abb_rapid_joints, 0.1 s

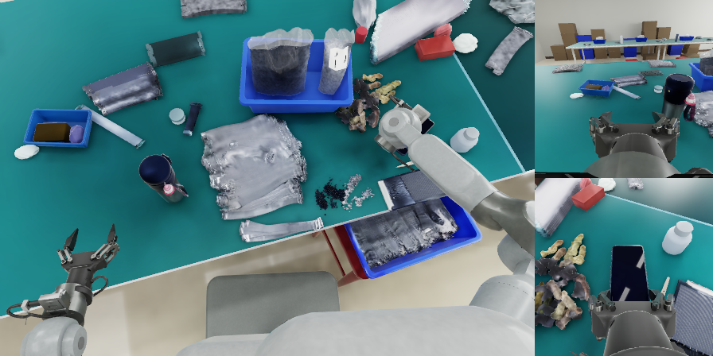R joints -2 41 -47 73 128 -3 68, 619 -435 49, 35 -39 -85, -75 -66 -1, 81. L joints 126 -55 -68 -128 -49 12 -4, 338 439 190, 90 8 -42, 9 -100 0, 89. Camera 116 24 1035, 37 -2 -93, -5 -100 0
T_ROB_R: MoveAbsJ [-2.4,41.0,-46.7,73.1,127.6,-3.5,67.7], vmax, fine, tool0;
T_ROB_R: g_MoveTo 81.0;
T_ROB_L: MoveAbsJ [126.3,-54.9,-68.2,-128.3,-48.8,11.7,-3.7], vmax, fine, tool0;
T_ROB_L: g_MoveTo 88.7;

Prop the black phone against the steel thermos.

T_ROB_R: MoveAbsJ [-2.1,35.6,-47.6,83.1,126.1,-7.8,66.2], vmax, fine, tool0;
T_ROB_R: g_MoveTo 40.3;
T_ROB_L: g_MoveTo 89.2;
